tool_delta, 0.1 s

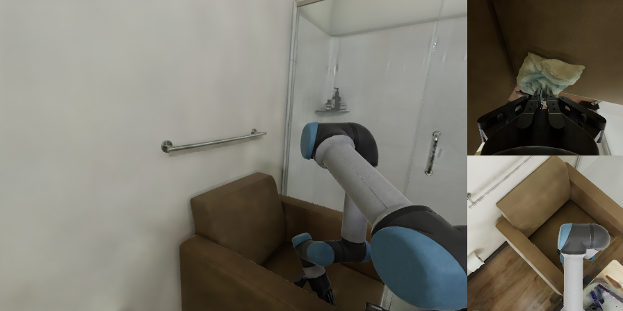R 377 761 662, 35 82 -45, 57 20 80, 9. Camera 448, 0 23 97, 100 -2 0

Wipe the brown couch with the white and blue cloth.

R481497514502493501491
